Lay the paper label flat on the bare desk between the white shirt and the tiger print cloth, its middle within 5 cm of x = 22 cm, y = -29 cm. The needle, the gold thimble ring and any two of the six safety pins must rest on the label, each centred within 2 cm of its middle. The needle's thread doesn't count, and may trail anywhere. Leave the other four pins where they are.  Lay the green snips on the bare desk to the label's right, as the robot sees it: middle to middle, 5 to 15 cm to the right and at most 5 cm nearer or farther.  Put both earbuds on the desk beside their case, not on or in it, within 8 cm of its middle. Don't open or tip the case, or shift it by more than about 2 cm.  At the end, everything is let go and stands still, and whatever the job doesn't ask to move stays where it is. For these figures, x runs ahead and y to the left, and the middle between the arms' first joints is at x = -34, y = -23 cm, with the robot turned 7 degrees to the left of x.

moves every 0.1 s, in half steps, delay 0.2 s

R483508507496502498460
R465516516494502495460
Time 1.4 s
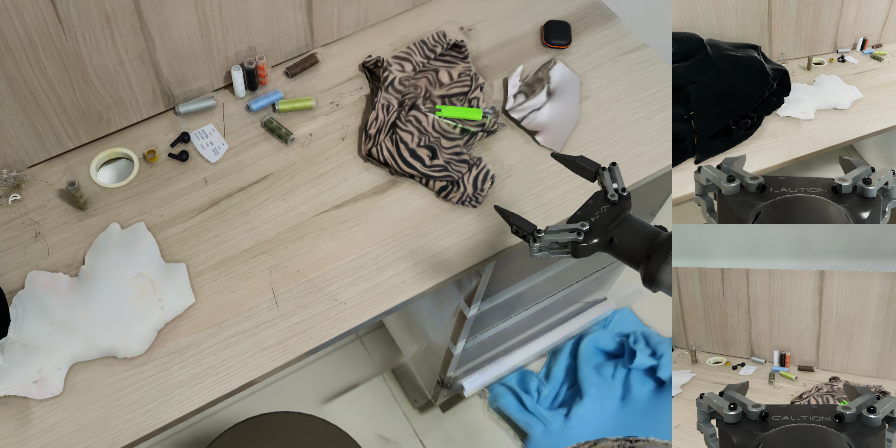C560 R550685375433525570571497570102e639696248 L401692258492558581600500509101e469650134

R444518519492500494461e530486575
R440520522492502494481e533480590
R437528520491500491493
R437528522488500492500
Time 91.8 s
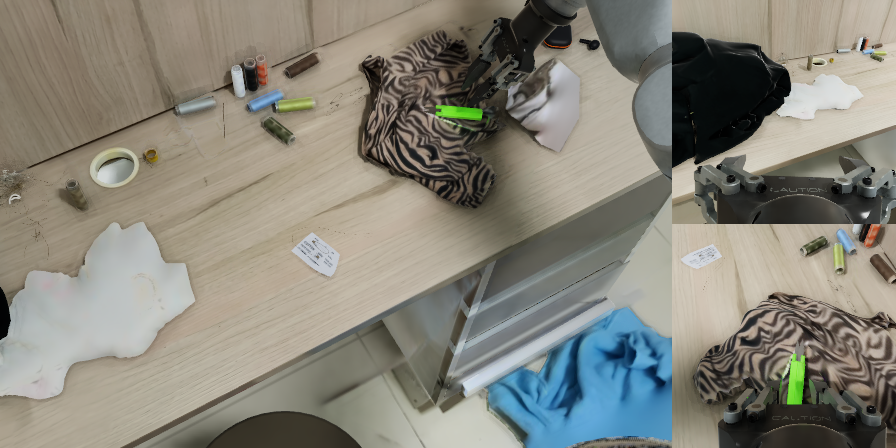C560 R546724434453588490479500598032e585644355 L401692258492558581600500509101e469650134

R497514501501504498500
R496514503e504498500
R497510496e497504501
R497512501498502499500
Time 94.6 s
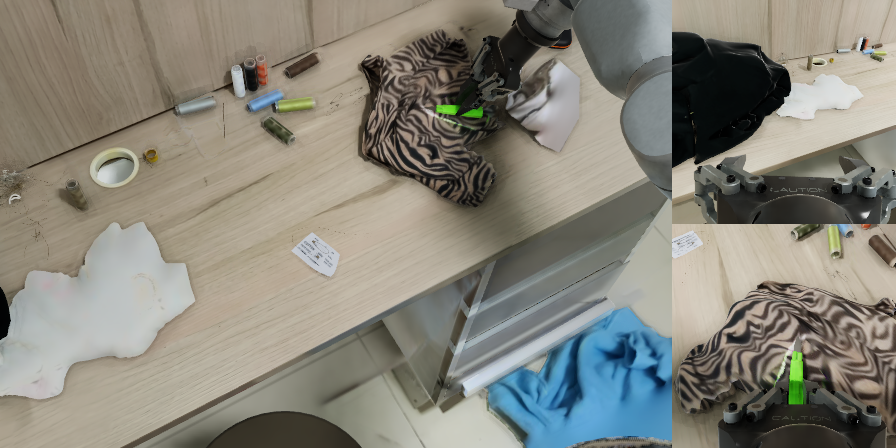C560 R543733435455589493483499599016e584647355 L401692258492558581600500509101e469650134

R500498500499500502495e489512499
R503504504501500498504
hold
hold
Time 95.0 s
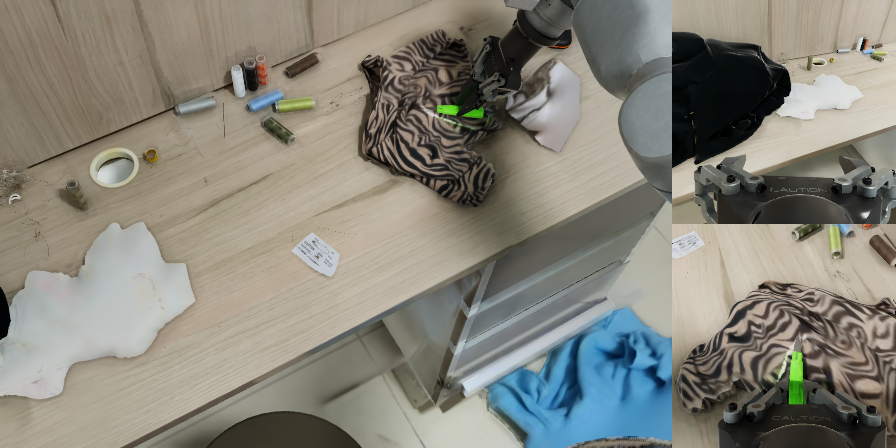C560 R544733435455589493483499599016e583648355 L401692258492558581600500509101e469650134

hold
R497482496498504499500
R496464496498510499500
R493448487497522496500
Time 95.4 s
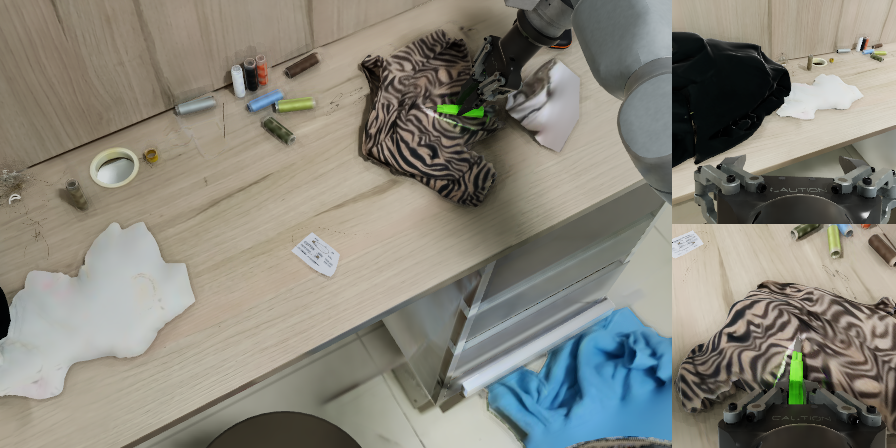C560 R544733435455589493484500599016e585646355 L401692258492558581600500509101e469650134

R484452474496530496500
R473464455496530496500
R470478449494530495500
R469486446493530496500
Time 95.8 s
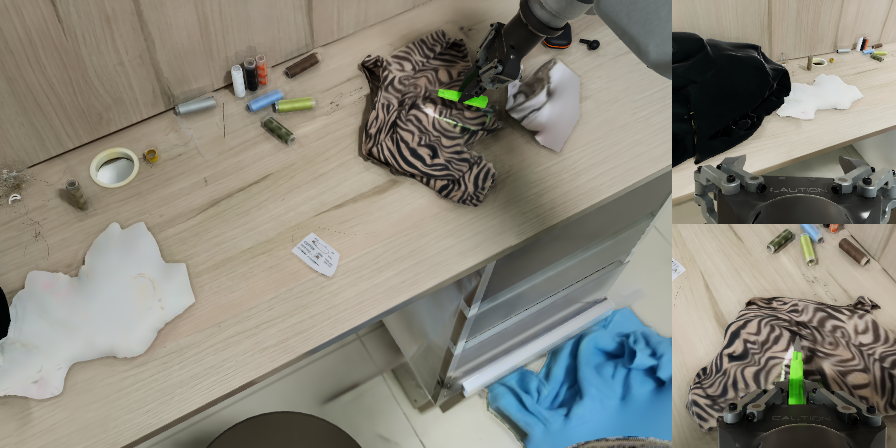C560 R543724434457590501505501600016e598630352 L401692258492558581600500509101e469650134

R470490454496530496500
R472496453494532495500
R467496450496532496500
R468496448496532496500
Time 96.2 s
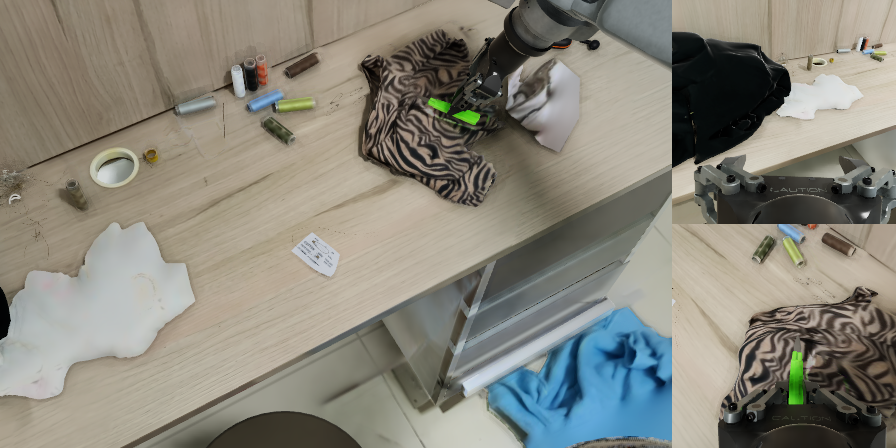C560 R538722426462592508530504595016e609622348 L401692258492558581600500509101e469650134

R467496445496532496500
R472498448495532493500
R478500449496532491500e453420490
R481500453496532491500
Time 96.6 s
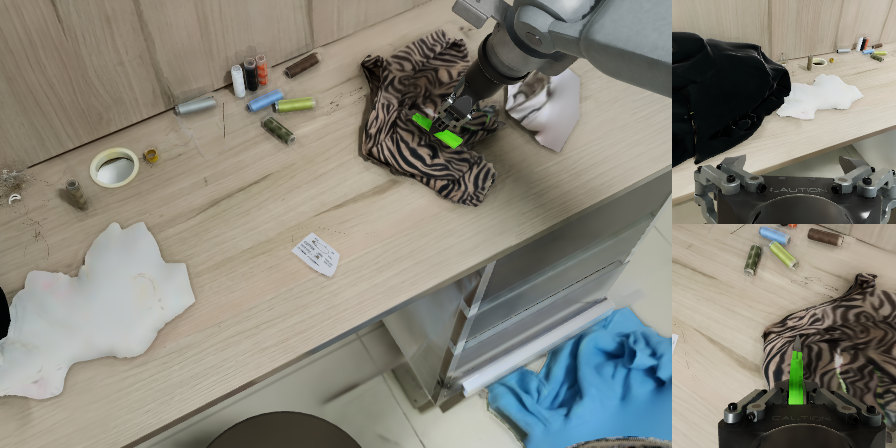C560 R531721418468594514554506584016e611615345 L401692258492558581600500509101e469650134

R478500451496532491500
R474500449495532493500
R470500449496532494500e450452493
R471500454496534494500e441452493
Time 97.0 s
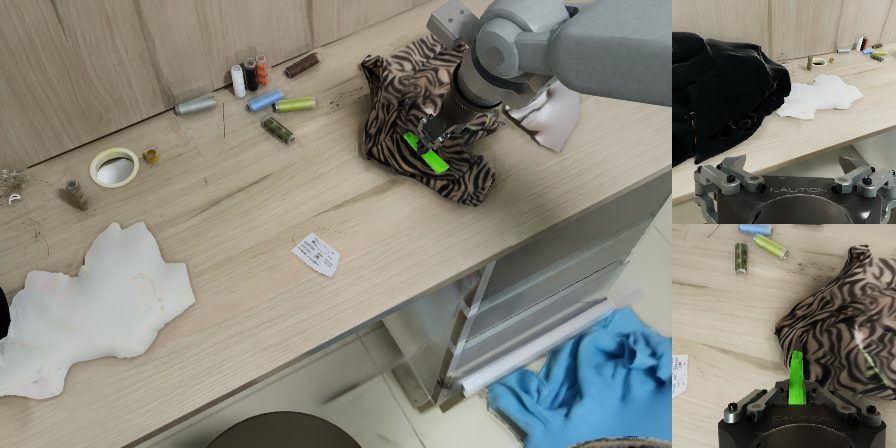C560 R527722409478596518575505566016e604604344 L401692258492558581600500509101e469650134

R478500455498532490500
R480506459497532492500
R478510460496532494500
R478518464496528494500e566632542
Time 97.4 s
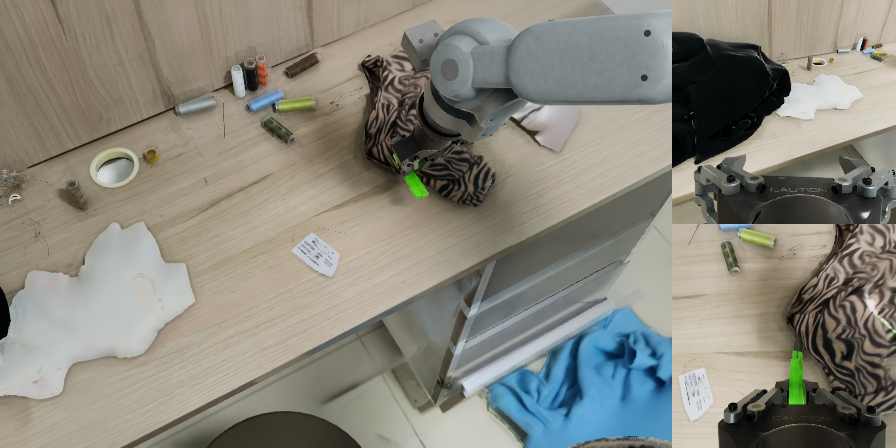C560 R521722400487597520589503545016e596599344 L401692258492558581600500509101e469650134

R470532456494526499500e560654541
R470542461496514503500
R476544468
R488538479
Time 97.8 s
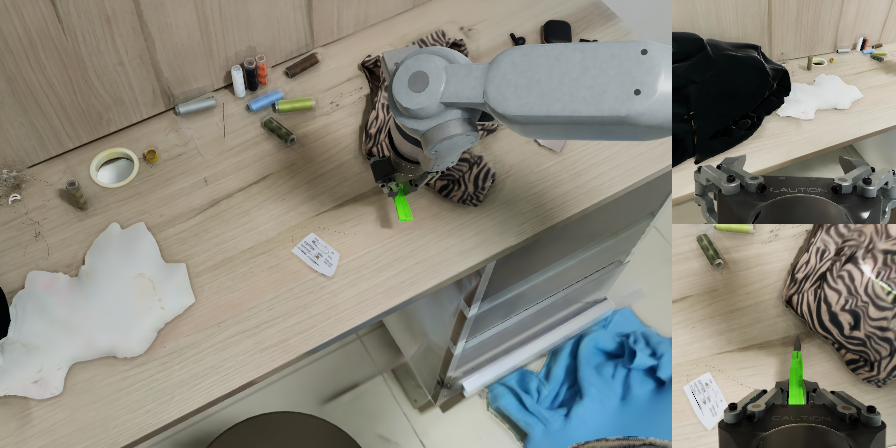C560 R518726393496598521597499526016e602617349 L401692258492558581600500509101e469650134

R491522487e506544505
R496520491e513550506
R496524491
R497522492
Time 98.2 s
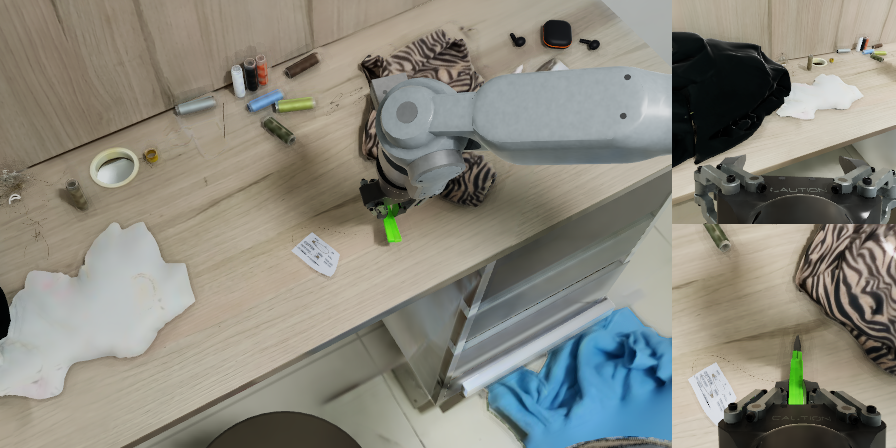C560 R515732389495598520597499526016e601624351 L401692258492558581600500509101e469650134

R496516496
R496516496e505536503
R497516496e508542502
R498518495
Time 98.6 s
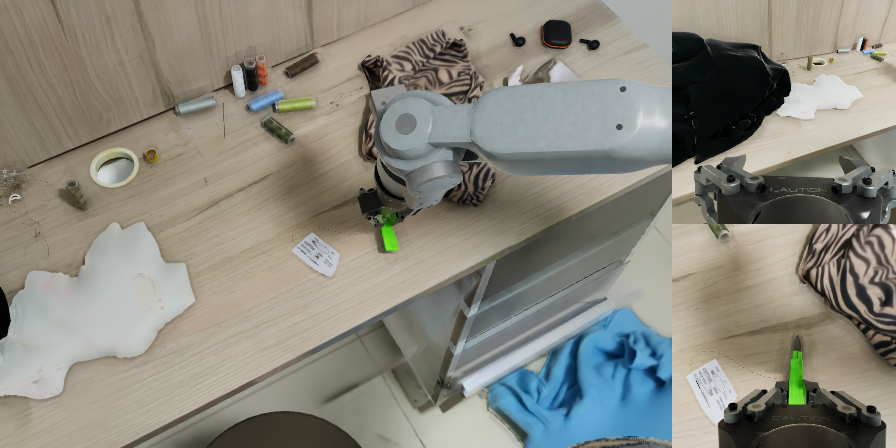C560 R515736388495598520597500526016e602629351 L401692258492558581600500509101e469650134

R499514497
R500508500
R499504502e503514499
Re503512499
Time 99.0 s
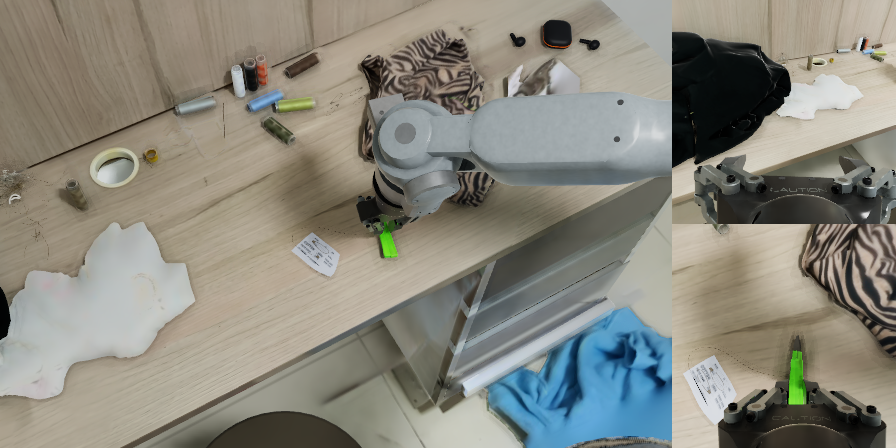C560 R514739387495598520597500526016e603634352 L401692258492558581600500509101e469650134

hold
hold
hold
hold
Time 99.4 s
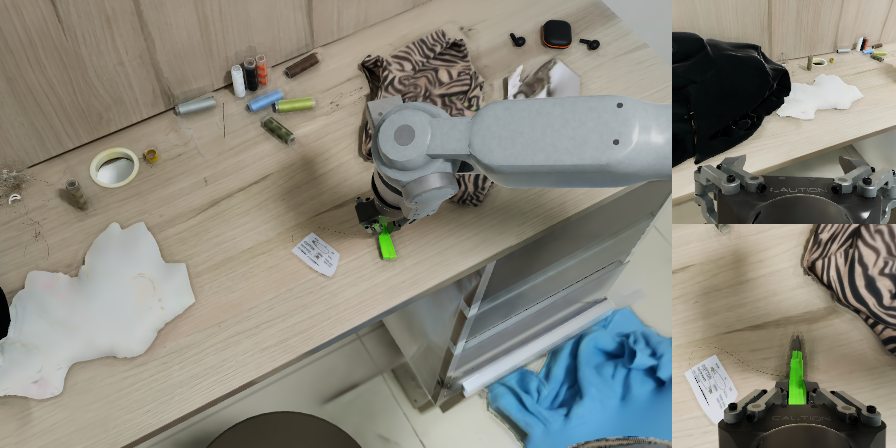C560 R514739387495598520597500526016e603635352 L401692258492558581600500509101e469650134

hold
R500500500500500500514
R500500500500500500513
R500500500500500500510
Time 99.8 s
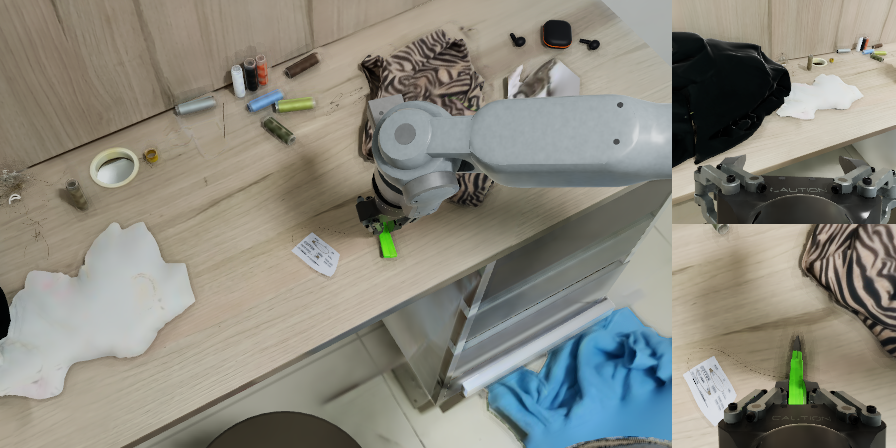C560 R514739387495598520597500526017e603635352 L401692258492558581600500509101e469650134

hold
hold
hold
hold
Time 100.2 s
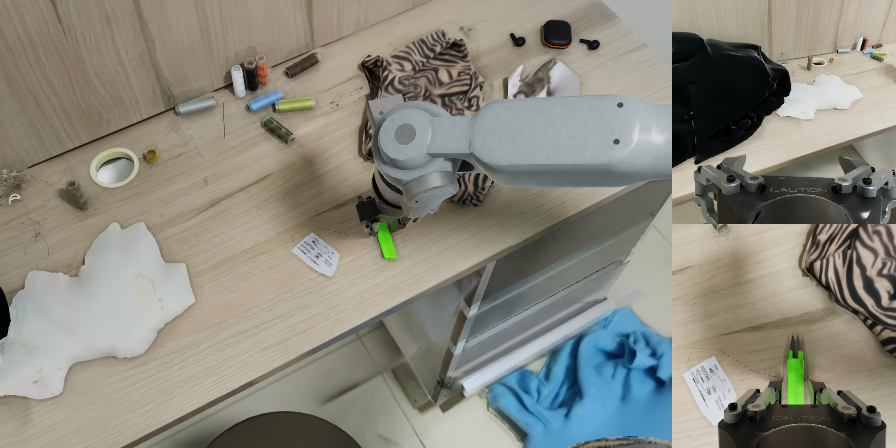C560 R514739387495598520597500526028e603635352 L401692258492558581600500509101e469650134

R495478502500498500500
R489458504502496501500
R462456517506492505500
R441472520508488506500e479520507
R430488523508486506500e466532510
R429500521508486506500
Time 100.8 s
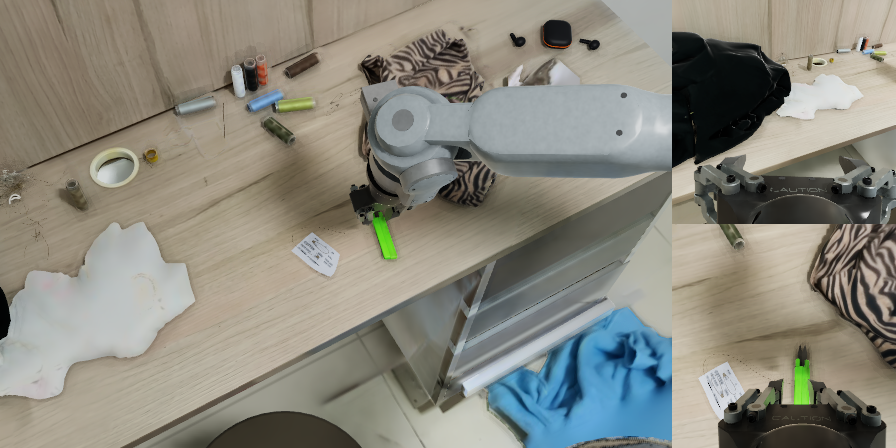C560 R510733390493597522595500530028e602634352 L401692258492558581600500509101e469650134

R430502523509488504500
R430500523508488506500
R432500524508488506500
R434502525509488504500
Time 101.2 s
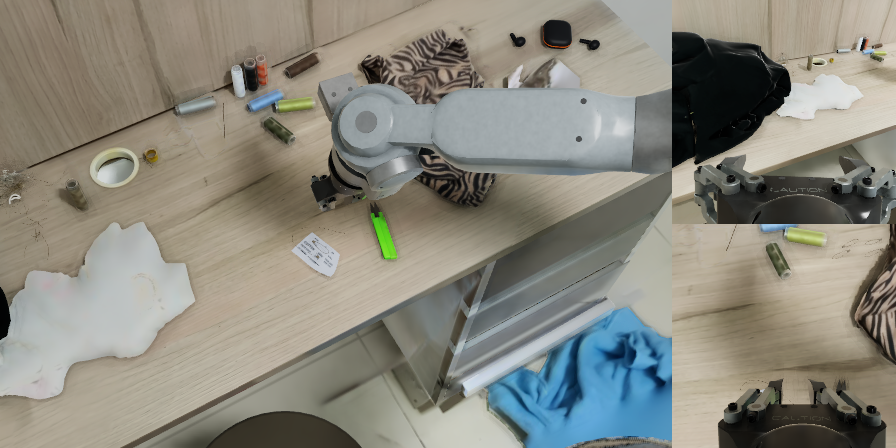C560 R496732394486595528592502539028e594638354 L401692258492558581600500509101e469650134

R428502522509488504500e453516505
R430502523508488506500
R432502524506488505500
R433502527507488504500
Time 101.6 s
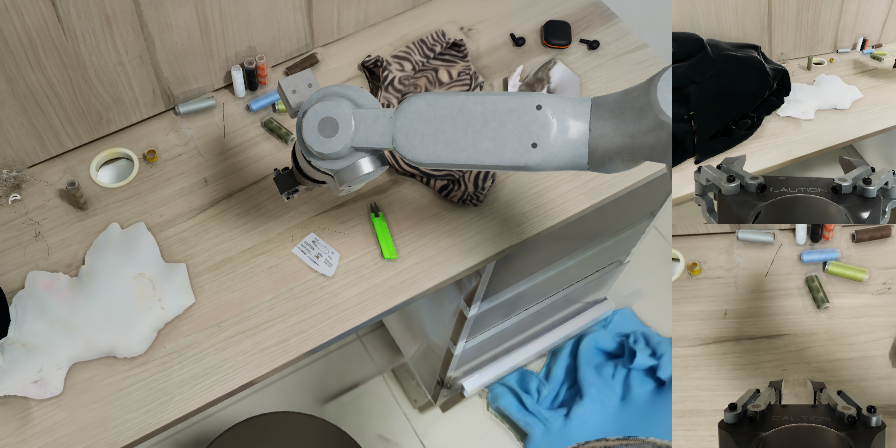C560 R482732400480592532588503548028e584640355 L401692258492558581600500509101e469650134

R429502525509488504500
R432502524508490506500
R434504525508490506500e445492497
R435504528509488504500e442490496
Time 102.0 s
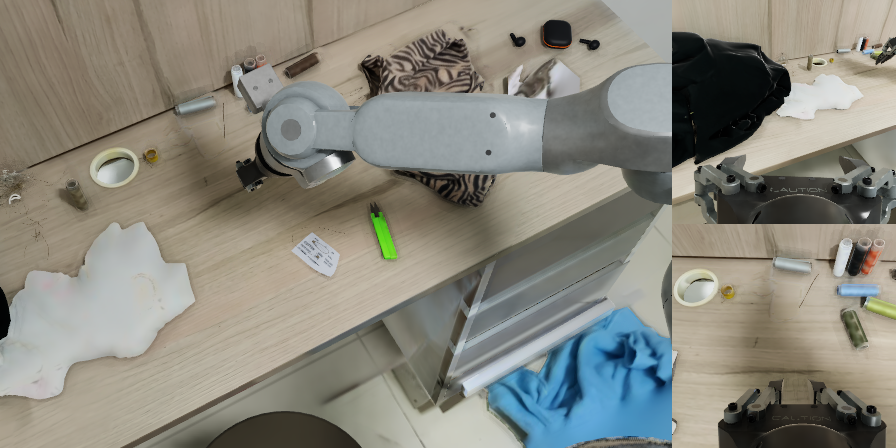C560 R467732405473589536583503556028e574642355 L401692258492558581600500509101e469650134

R435498532510488503500
R434496530509488504500
R433500527509490504500
R436504526509490504500
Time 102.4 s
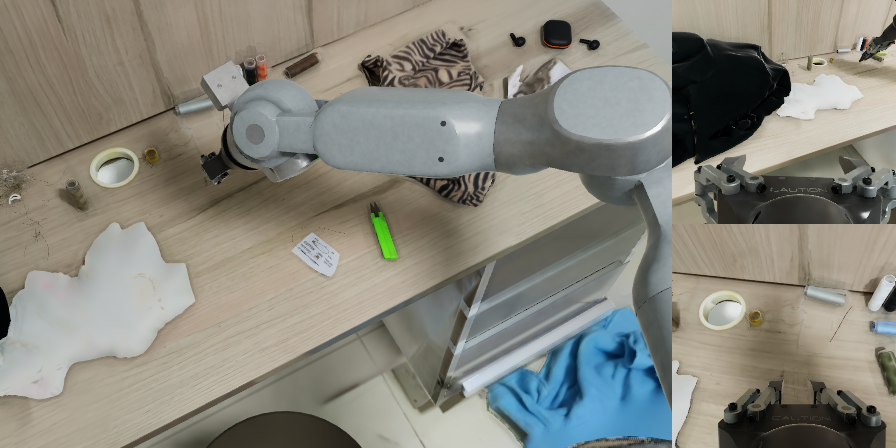C560 R453732410466586538577502563028e563642354 L401692258492558581600500509101e469650134

R438502525509490504500
R453504523507492504500
R460502518505492503500e455496487
R479502512e471490490
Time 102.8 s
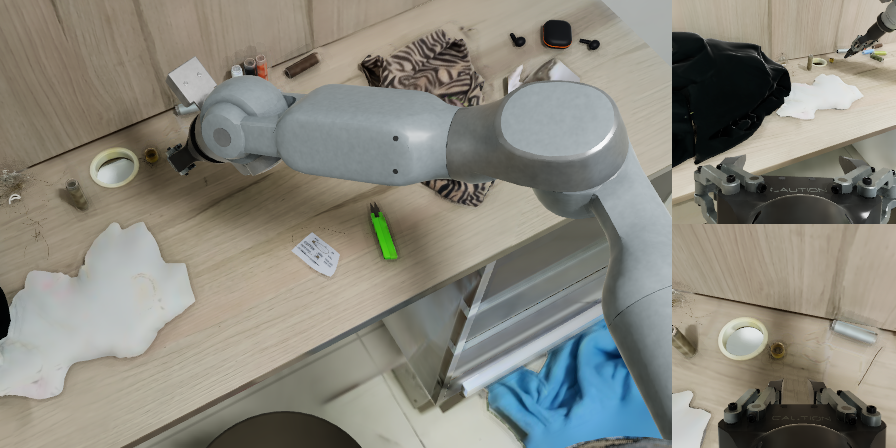C560 R440732414460582540572501569028e553644352 L401692258492558581600500509101e469650134

R482494513
R477494511504498502500
R475498505504496502500
R482502505502496501500
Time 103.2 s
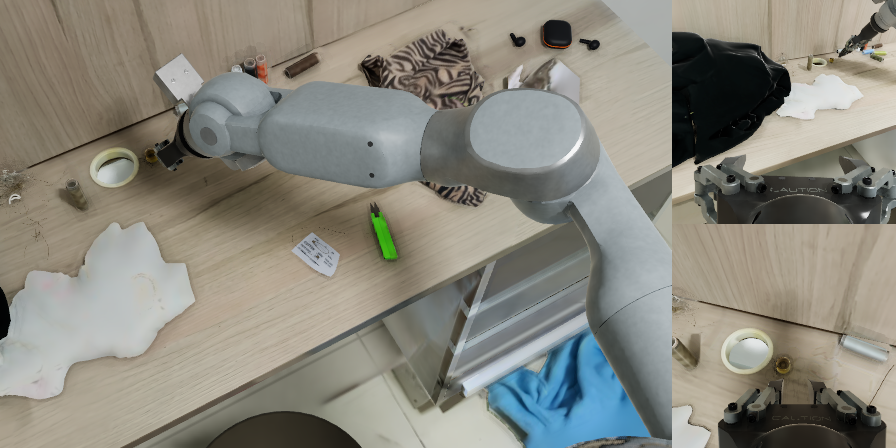C560 R435732417458581541570500572028e547644350 L401692258492558581600500509101e469650134

R484500505502496501500
R484500505
R485502504502498501500
R485500504504498502500
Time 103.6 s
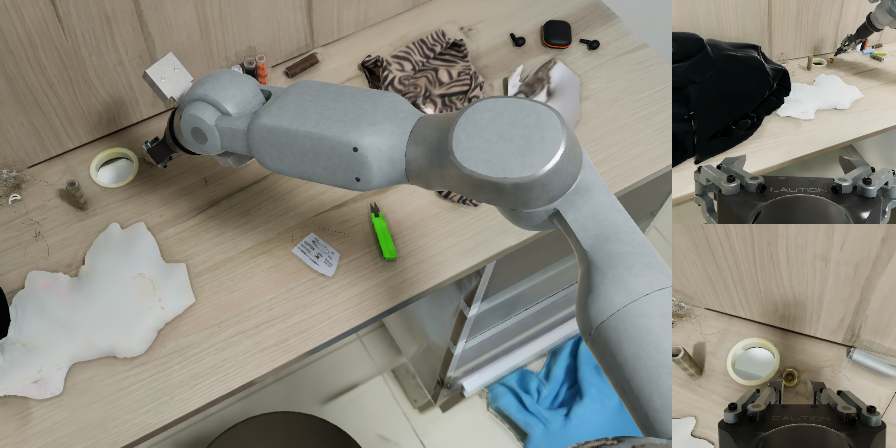C560 R432732418456580541568500573028e543644349 L401692258492558581600500509101e469650134

R490500502
R494500499
R495500497
R495500497
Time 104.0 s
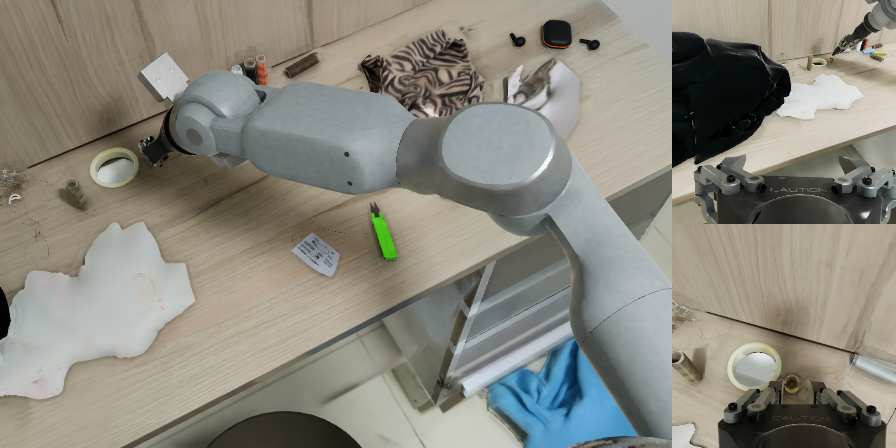C560 R430732419455579542567499574028e541645348 L401692258492558581600500509101e469650134

R495500497
R496500498
hold
hold
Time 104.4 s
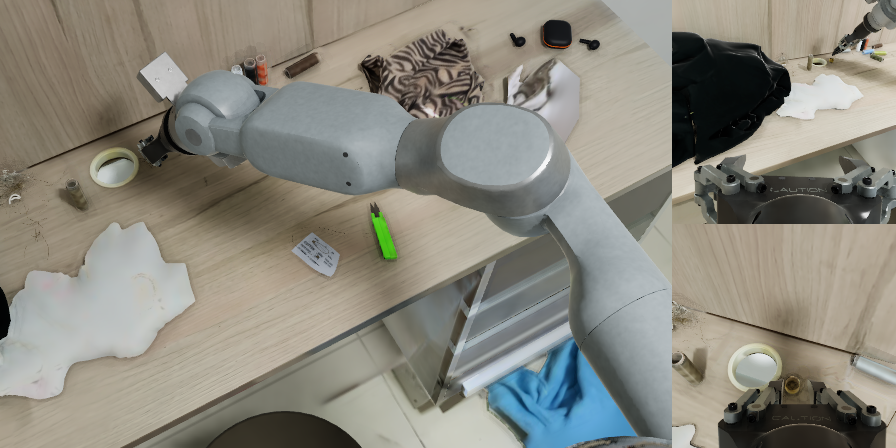C560 R430732419455579542567499574028e541645348 L401692258492558581600500509101e469650134

hold
R496510500
R492518503
R494520504
R500512504
R502510505
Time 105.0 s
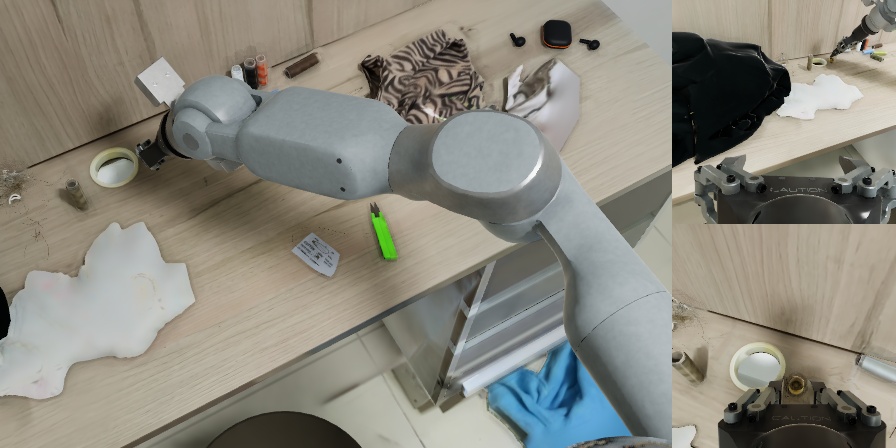C560 R428735419455579541567499574028e539647347 L401692258492558581600500509101e469650134

R498512504
R498514504
R498514504
R500508504
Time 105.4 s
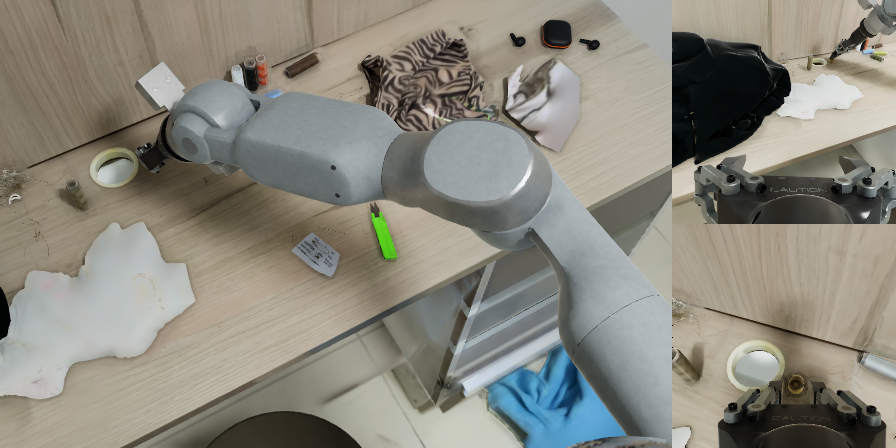C560 R428737419455579541567499574028e538649346 L401692258492558581600500509101e469650134

R501504503
hold
hold
hold
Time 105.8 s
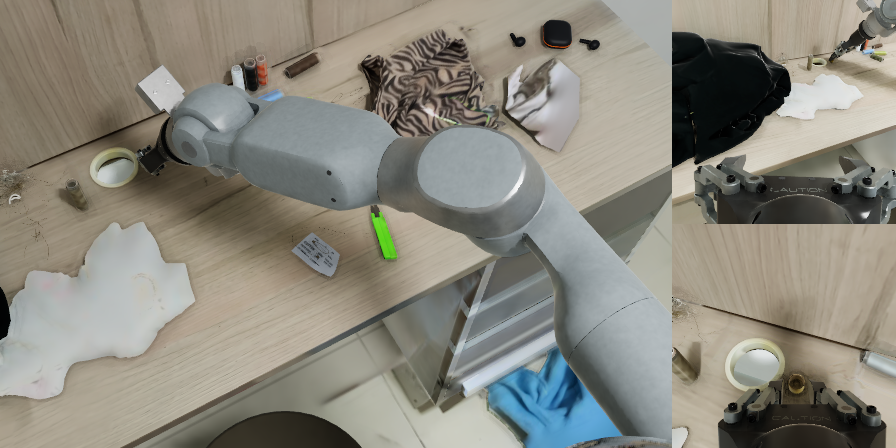C560 R428739420455579542567499574028e536650345 L401692258492558581600500509101e469650134

hold
R499500502500500500485
R499500502500500500485
R500500500500500500489
R501500498500500500495
R501500498500500500495
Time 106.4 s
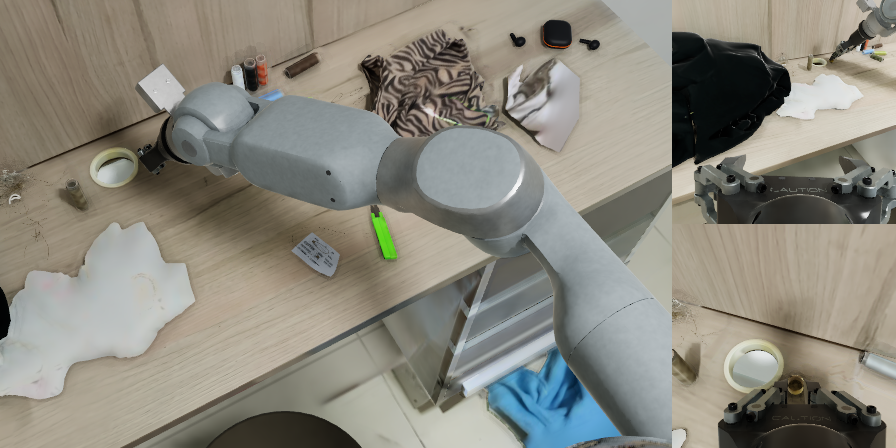C560 R428738420455579542567499574018e536650345 L401692258492558581600500509101e469650134

R500500500498500499495
R500500500498500499505
hold
hold
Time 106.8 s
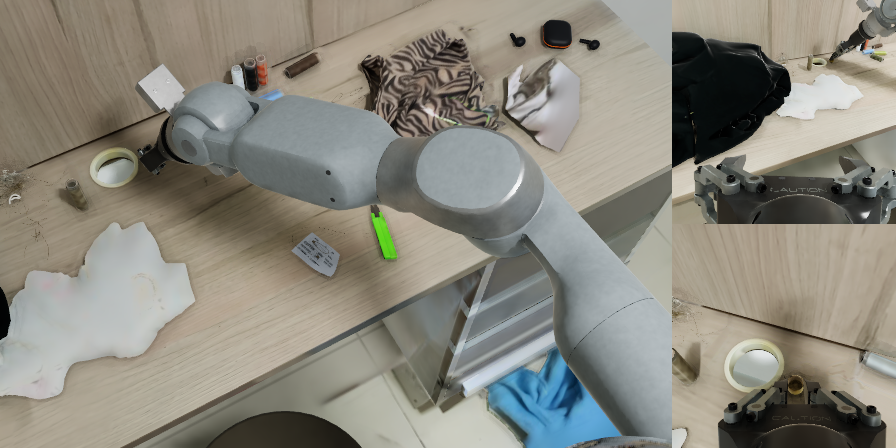C560 R428738420455579541567499574018e536650345 L401692258492558581600500509101e469650134

hold
R504480497
R506460496
R520450487
R533454474
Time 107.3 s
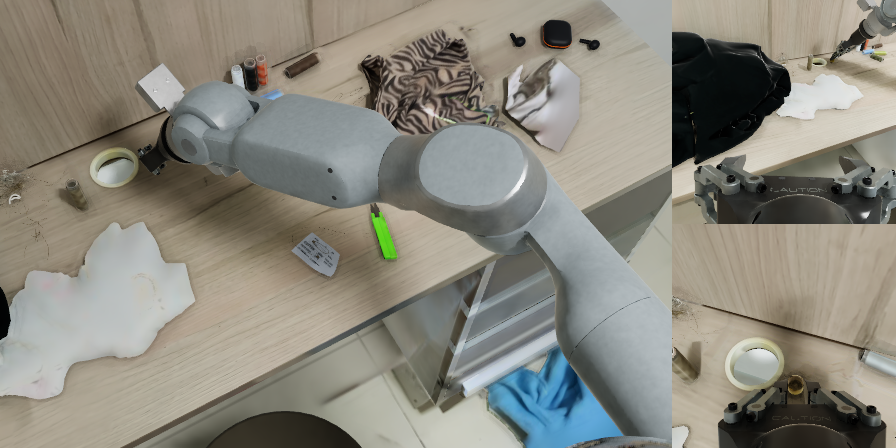C560 R428737419456580541567499574018e538648346 L401692258492558581600500509101e469650134

R546474462
R546484453
R551494452
R550494453
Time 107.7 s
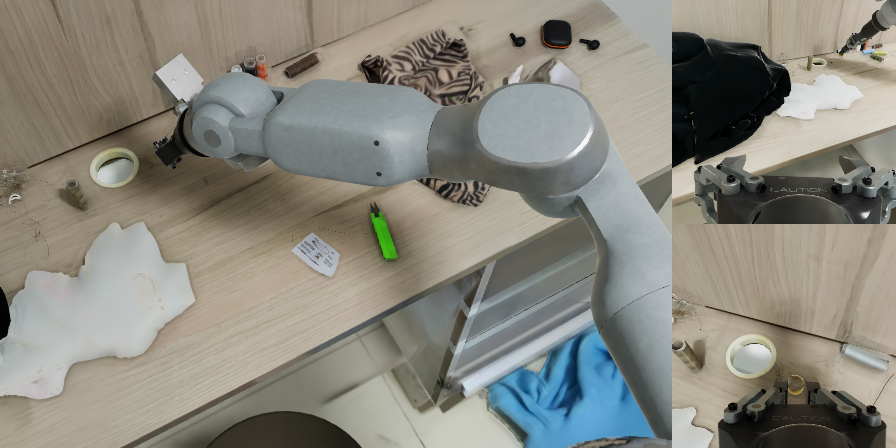C560 R437730416456579542568499573018e551641351 L401692258492558581600500509101e469650134

R552496454
R552496454
R551498456
R553498457
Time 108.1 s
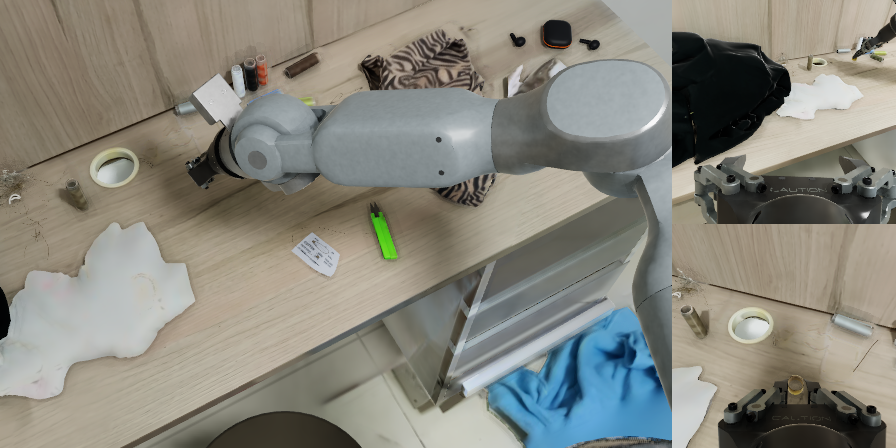C560 R448729407456579542568499574018e565638355 L401692258492558581600500509101e469650134

R553498457
R554498458
R553496457
R554496458
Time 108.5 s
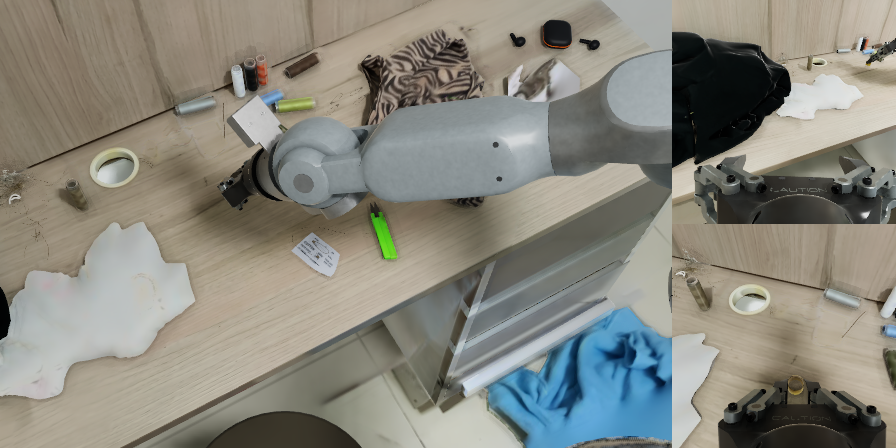C560 R460730399456580541568499574018e577636355 L401692258492558581600500509101e469650134

R554496458
R554498460e564510492
R554498460e563514489
R554500455
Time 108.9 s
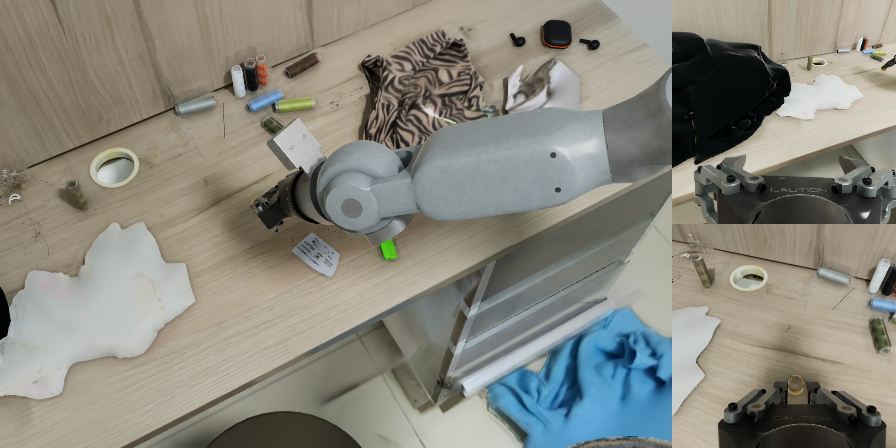C560 R471729392456579542568499574018e589635355 L401692258492558581600500509101e469650134

R554500455
R554502458
R530500475
R526504479
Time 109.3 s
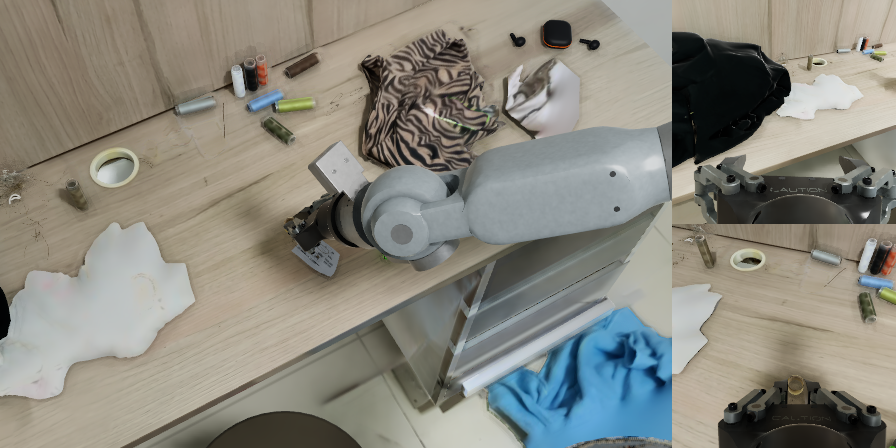C560 R483730384456580541567499574018e601636352 L401692258492558581600500509101e469650134

R529506481
R535510479e536516487
R517506484e522516491
R510512489
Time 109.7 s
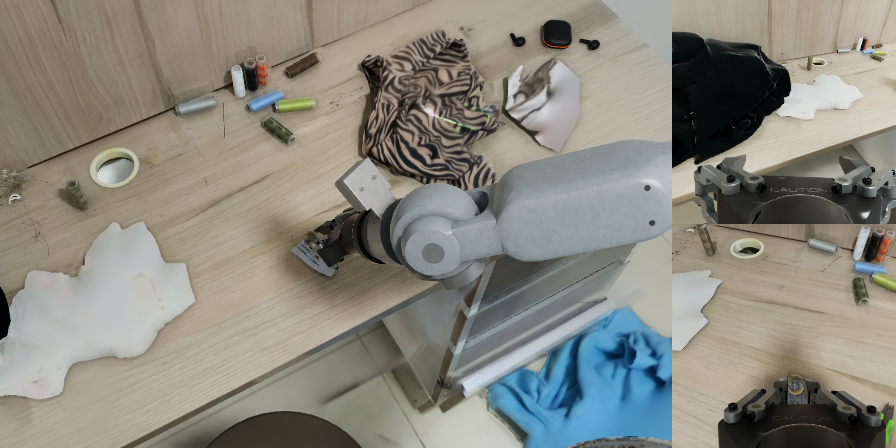C560 R489731380455579542567499574018e608637350 L401692258492558581600500509101e469650134

R508516493
R510518494
R508516493
R507512495
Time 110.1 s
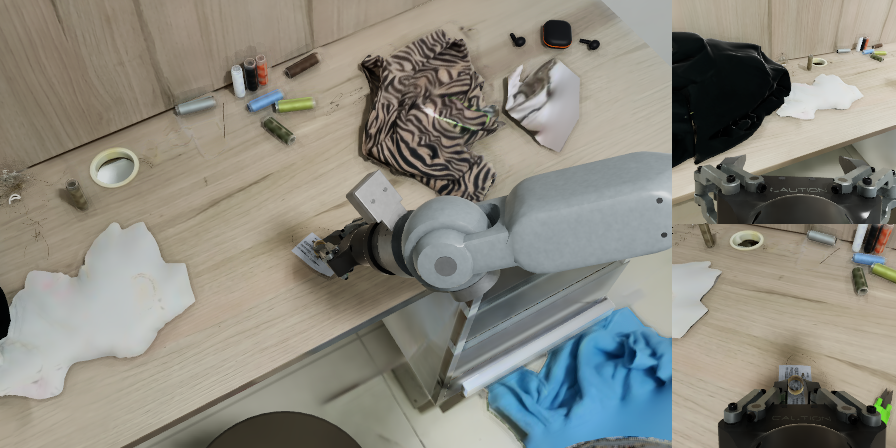C560 R492733378455579541567499574018e611639349 L401692258492558581600500509101e469650134

R507514495
R507512495
R507512495
R504506497
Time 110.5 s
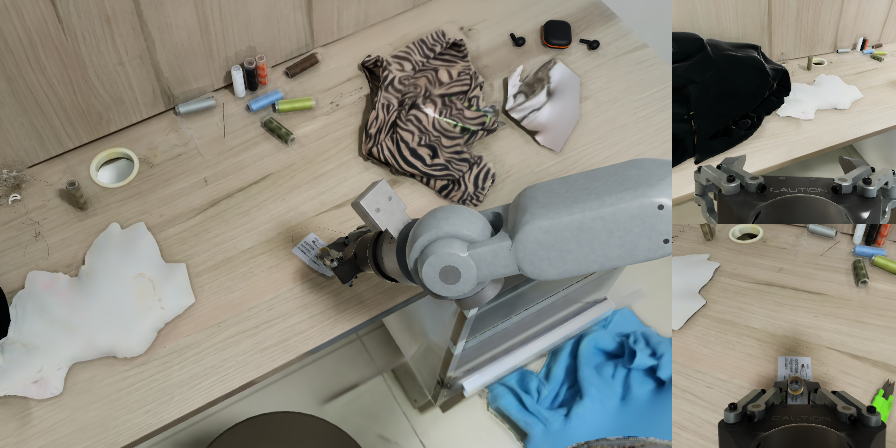C560 R493736377455579541567499574018e611640349 L401692258492558581600500509101e469650134

hold
hold
hold
R500500500502500501538
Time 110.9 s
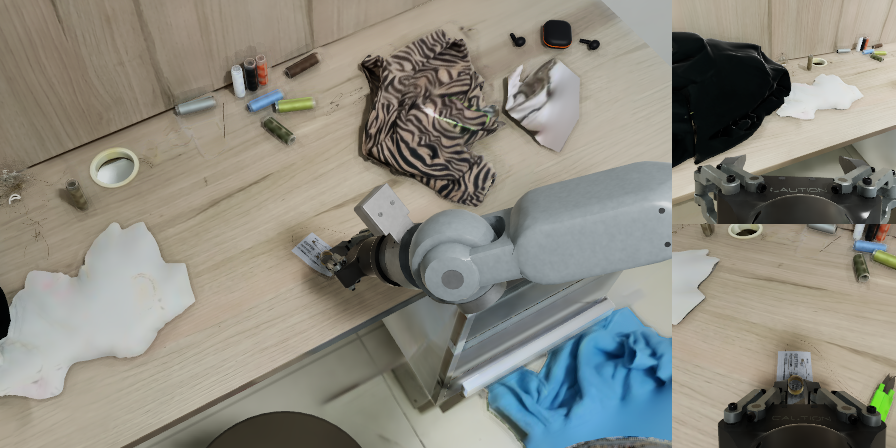C560 R494737376456579541567499574018e612641348 L401692258492558581600500509101e469650134

R500500500500500500538
R503502499500502500528
R501500503500502500509
hold
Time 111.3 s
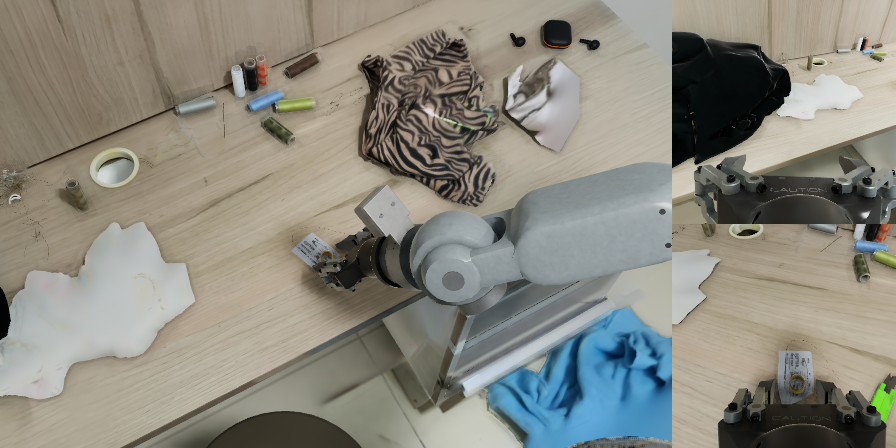C560 R494737376455579541567499574050e612641348 L401692258492558581600500509101e469650134

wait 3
R500482500
R500466500
R504448496
R511444487
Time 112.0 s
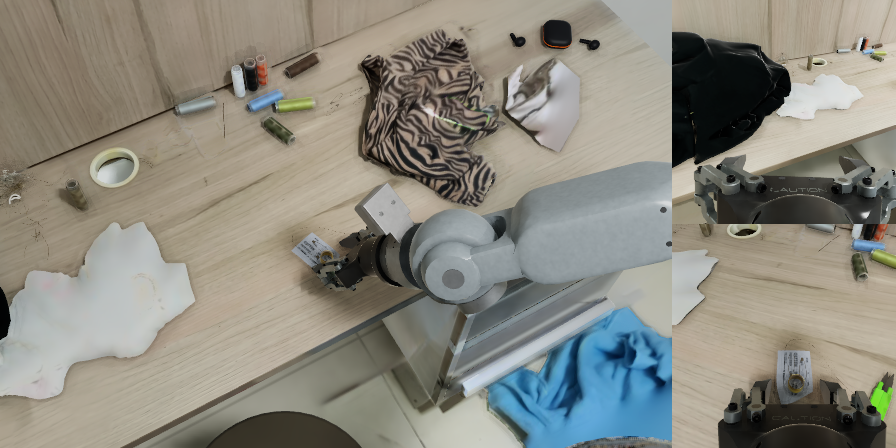C560 R494736376456580541568499573055e612640348 L401692258492558581600500509101e469650134

R516444481
R521448477e542494478
R523450476e543498477
R522452473
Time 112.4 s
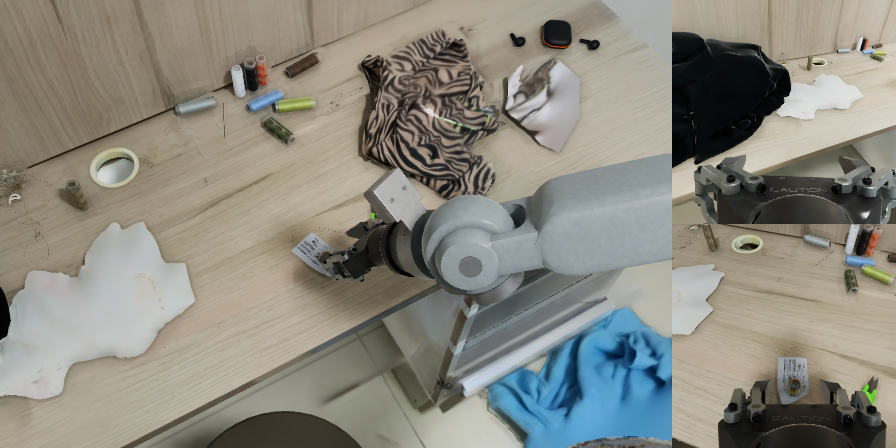C560 R497725374456580542568499573055e617637346 L401692258492558581600500509101e469650134

R511468483
R501486494
hold
hold
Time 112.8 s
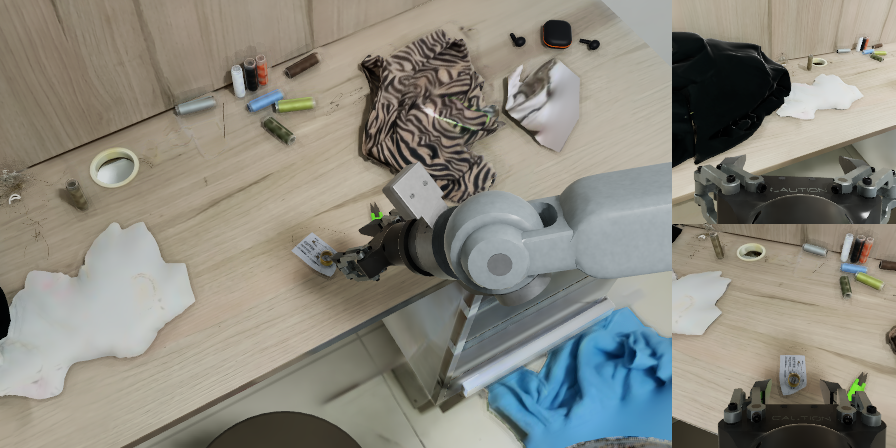C560 R501718370456579542568499573055e623636342 L401692258492558581600500509101e469650134

hold
hold
hold
hold
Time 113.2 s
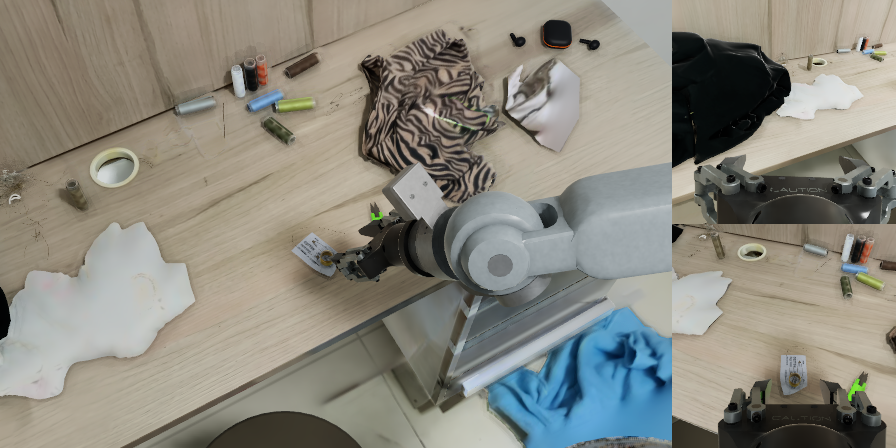C560 R501718370456579542568499574055e623636342 L401692258492558581600500509101e469650134

hold
hold
hold
hold
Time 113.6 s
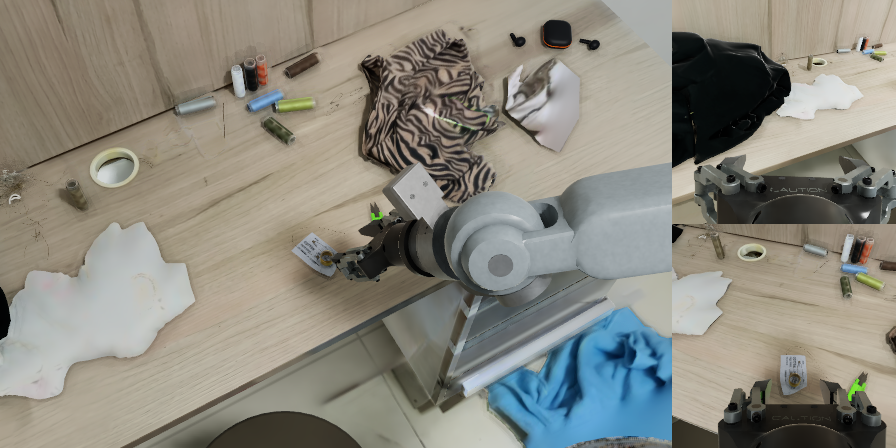C560 R501718370456579542568499573055e623636342 L401692258492558581600500509101e469650134

hold
hold
hold
hold
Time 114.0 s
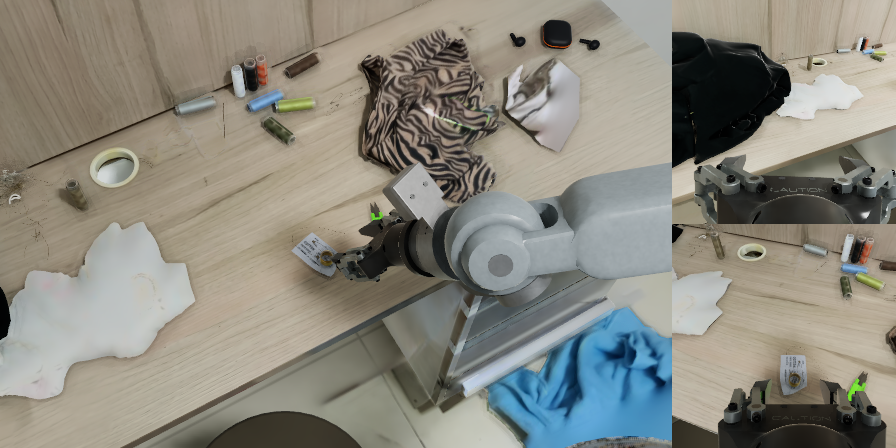C560 R501718370456579542568499573055e623636342 L401692258492558581600500509101e469650134

done
